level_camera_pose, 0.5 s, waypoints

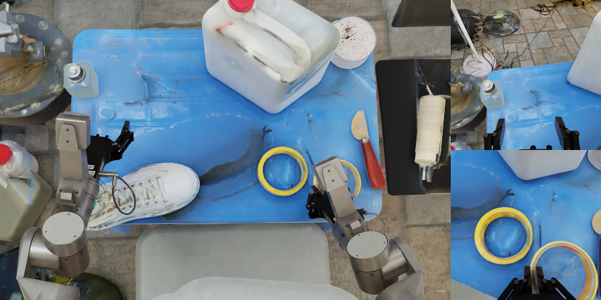R 185 1217 141, -22 81 55, 93 -1 38, 7. L -212 1056 235, 11 57 81, 99 -2 -12, 70. Camera 1271, 0 98 18, 100 0 0
R546804285478581555593499538007 L447764309511557581599498488070

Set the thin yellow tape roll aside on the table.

R548810285479581555593499537000
